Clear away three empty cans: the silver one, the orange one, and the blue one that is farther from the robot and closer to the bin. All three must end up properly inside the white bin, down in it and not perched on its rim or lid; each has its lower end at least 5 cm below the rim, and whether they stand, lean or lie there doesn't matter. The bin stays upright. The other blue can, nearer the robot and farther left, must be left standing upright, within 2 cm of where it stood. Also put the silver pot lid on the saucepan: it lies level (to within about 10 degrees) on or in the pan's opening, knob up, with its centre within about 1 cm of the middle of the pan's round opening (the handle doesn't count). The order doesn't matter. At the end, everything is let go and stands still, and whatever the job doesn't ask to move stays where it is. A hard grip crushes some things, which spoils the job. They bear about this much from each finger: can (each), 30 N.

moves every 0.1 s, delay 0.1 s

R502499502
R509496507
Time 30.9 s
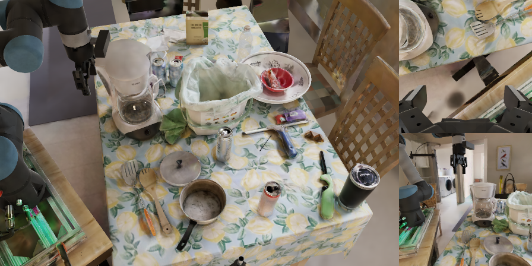C551 R415688449499600498499498400085

R520492516501500501500
R533488528
R548485542501500503500
R561485556501500503500
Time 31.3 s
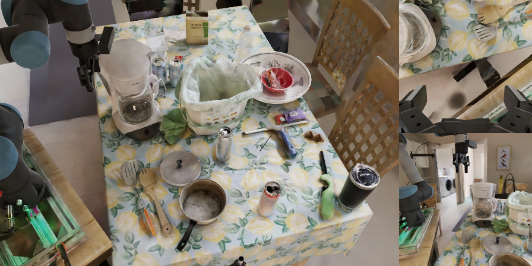C551 R419686452499600498499498400085

R572489571502500504500
R581496586502500504500
R586507601502500505500
R567510582501500504500
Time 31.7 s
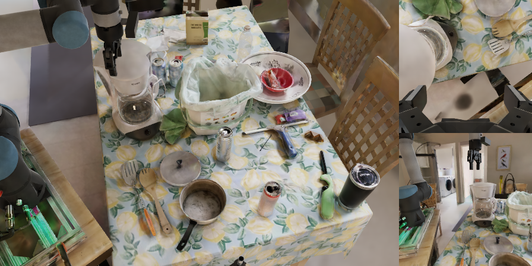C551 R436683468496600500499500400085

R567521591501500505500
R565533601501500505500
R550530582501500504500
R551543595500500504500
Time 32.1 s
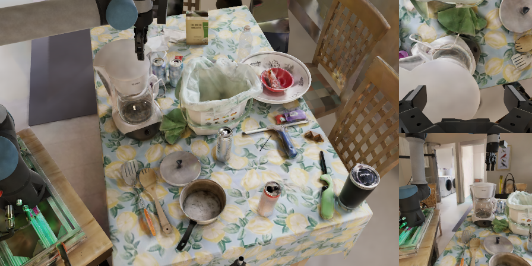C551 R453686489493600501499501400085

R548556605500500505500
R536548585500500504500
R534561596500500504500
R528572600500500504500
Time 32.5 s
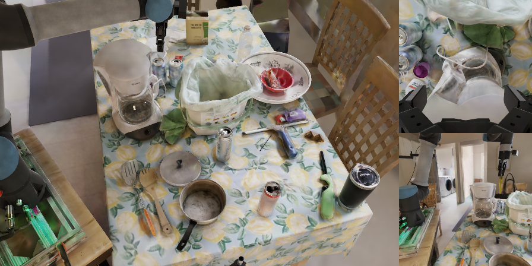C551 R465697512489599501499501400085

R520560580500500504500
R515569585499500504500
R510574584499500504500
R505580585499500504500
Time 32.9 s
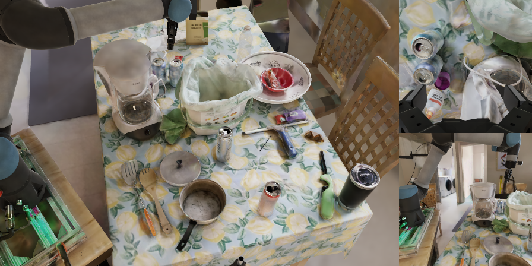C551 R471711533487599501499501400085

R500579579499500504500
R497571567499500503500
R495556550
R495538532
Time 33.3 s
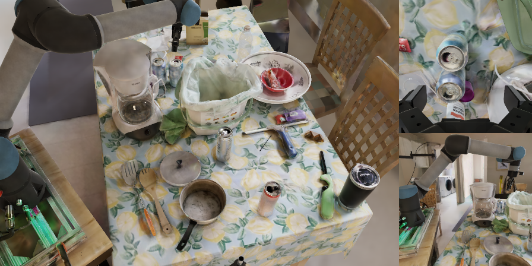C551 R472729551484599500499500400085

R496524519
R497514510
R498508505
R498506503
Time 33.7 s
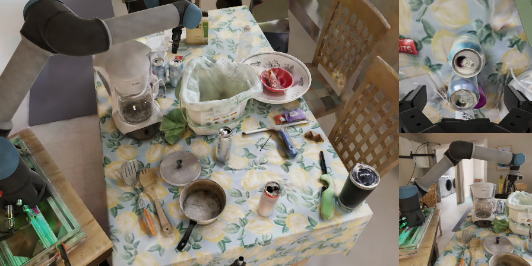C551 R472735557483599500499500400085

R498504502
R498504501
R498502501
R499501500
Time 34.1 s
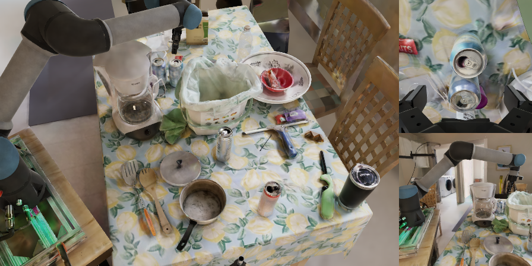C551 R471736558483599500499500400085

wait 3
R501517499
R501555499
R500591496
R498601494
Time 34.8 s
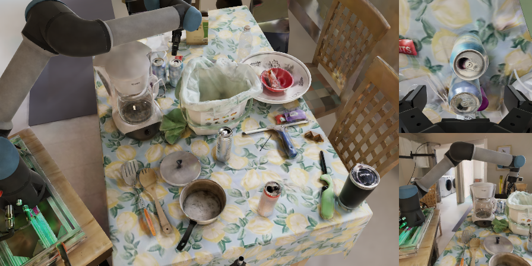C551 R471741558483599500499500400085

R498582494
R498555494
R499531495
R500516496
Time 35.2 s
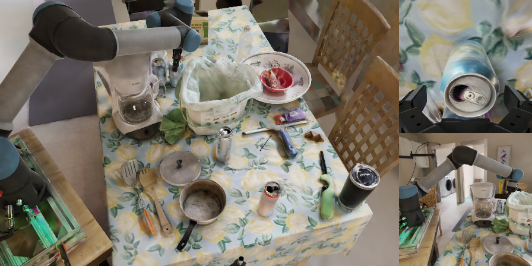C551 R471760557483599500499500400085

R501509497
R501505497
R501503497
R501501498
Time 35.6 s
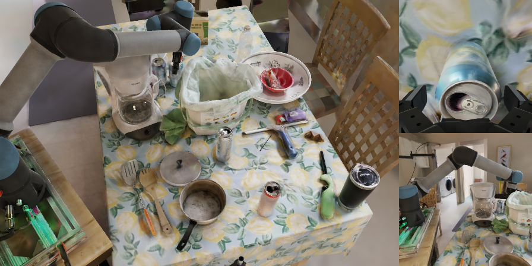C551 R470763557483599500499500400085

hold
hold
hold
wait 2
R500499500500500500477
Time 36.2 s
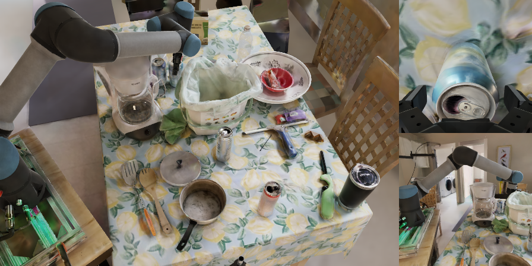C551 R471764556483599500499500400085

R500498501500500500477
R500498501500500500477
hold
R501499501500500500491
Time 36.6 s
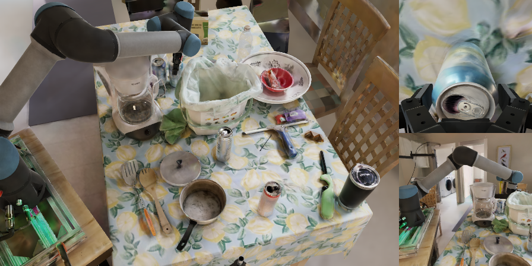C551 R471764556483598500499500400067

hold
hold
hold
hold
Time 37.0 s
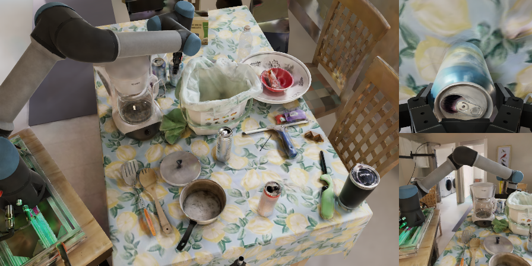C551 R471763557483598500499500400062

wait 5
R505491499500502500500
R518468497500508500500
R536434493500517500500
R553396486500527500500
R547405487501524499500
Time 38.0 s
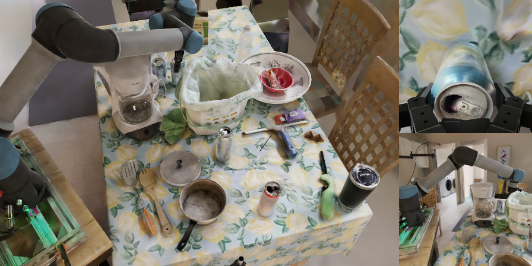C551 R474758556482598500493499400062

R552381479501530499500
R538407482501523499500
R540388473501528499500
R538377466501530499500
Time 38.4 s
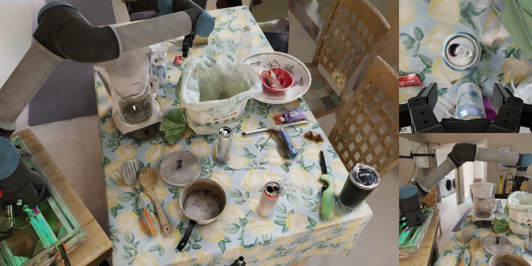C551 R486735552483598504471499404062

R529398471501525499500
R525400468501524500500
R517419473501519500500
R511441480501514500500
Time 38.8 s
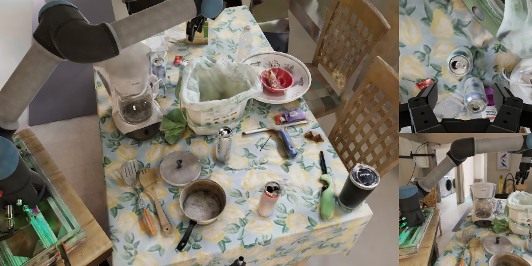C551 R494711545484598508452499413062

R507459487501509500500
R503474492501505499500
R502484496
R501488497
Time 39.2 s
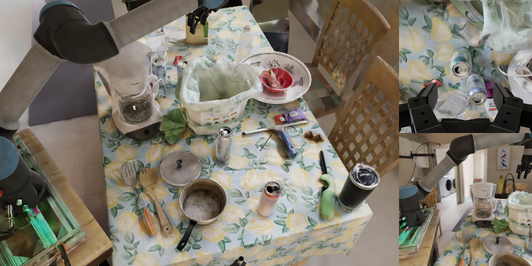C551 R496701542485598509444499417062

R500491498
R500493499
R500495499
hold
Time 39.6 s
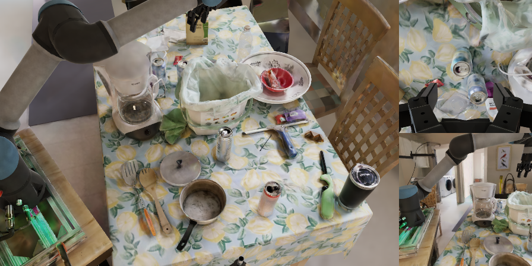C551 R496698541486598510443500418062

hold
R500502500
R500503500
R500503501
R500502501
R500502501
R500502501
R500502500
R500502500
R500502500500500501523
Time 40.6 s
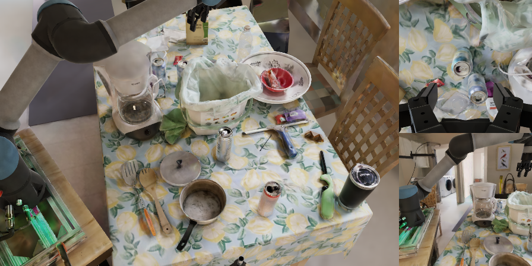C551 R496698541486598510443500418062

R500501500500500501523
R500501500500500500523
R500500500500500500523
R500500500500500500509
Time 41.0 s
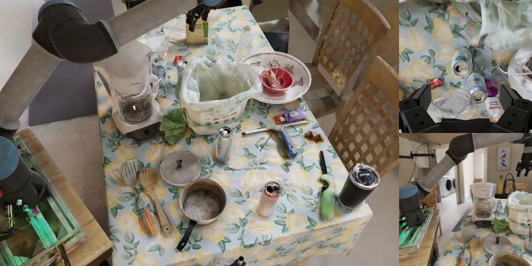C551 R496698541485598510443500418080

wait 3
R498510504500497500500
R493537514499488500500
R483574527499477499500
R470610537499465499500
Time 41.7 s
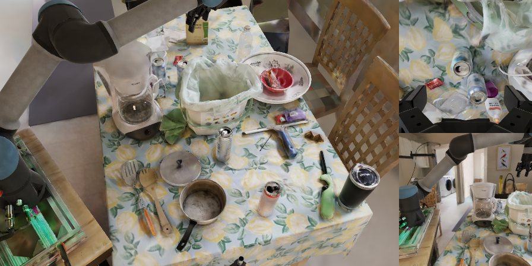C551 R496701542485598510446500416085

R472597532500469500500
R462610533500465500500
R458608528500466501500
R460595523500470501500
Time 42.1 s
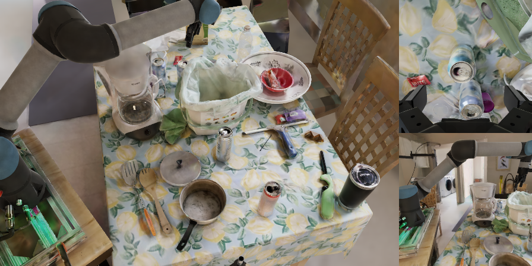C551 R489725550484599505470500405085

R469570516500478500500
R479545510500486500500
R487525505500492500500
R492513503500496500500
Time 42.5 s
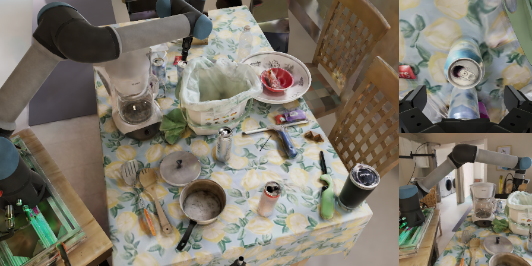C551 R482743554483598502489500401085

R495507501
R497504501
R498502501
hold
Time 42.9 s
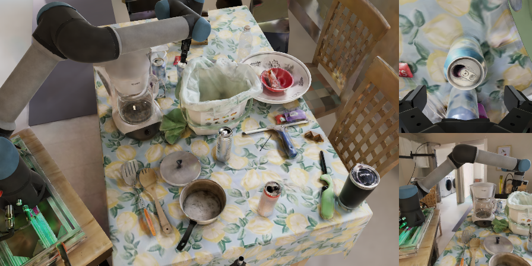C551 R481745555483598502492500400085

hold
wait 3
R501518500
R502552500
R501569500
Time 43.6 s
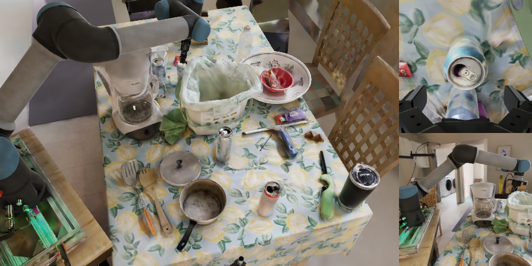C551 R480747555483598501492500400085

R501562499
R500545499
R500526499
R500514499
